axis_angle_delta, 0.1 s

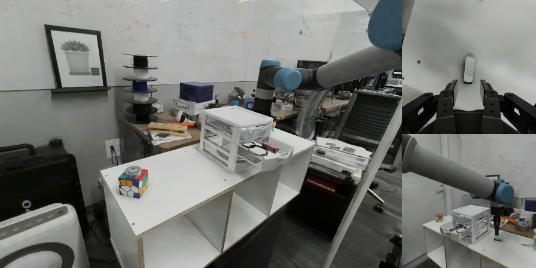R 747 -249 62, 1 0 -100, -91 -40 0, 34. Camera 288 477 375, 70 -60 -39, -63 -77 7

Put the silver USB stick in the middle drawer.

position: 0.0 0.1 -0.3; rotation: 0.38 0.90 -0.23 0.3; gripper: 3.4
